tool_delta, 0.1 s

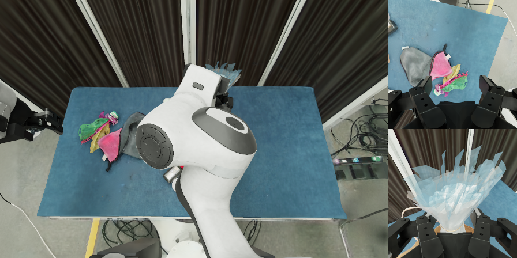R 46 494 324, 33 63 70, 89 3 -45, 51. L -418 539 220, 0 100 0, -97 0 -23, 72. Camera 885, -2 92 39, 100 2 0

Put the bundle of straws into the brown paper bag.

R471499526500500500460 L500500500500500500501
